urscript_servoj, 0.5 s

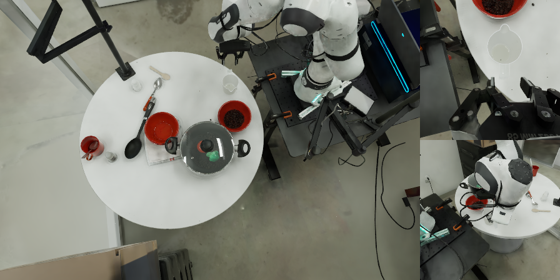R joints 2 23 -43 -145 55 139 16, 306 -242 124, 9 32 -94, 97 -26 0, 54. Camera 626 450 1430, -8 -26 -96, -95 31 0
servoj([0.0348, 0.4037, -0.7442, -2.5240, 0.9685, 2.4250, 0.2767])
rq_move(98)

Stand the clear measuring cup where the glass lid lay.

servoj([0.0371, 0.4191, -0.7533, -2.5102, 0.9724, 2.4087, 0.2729])
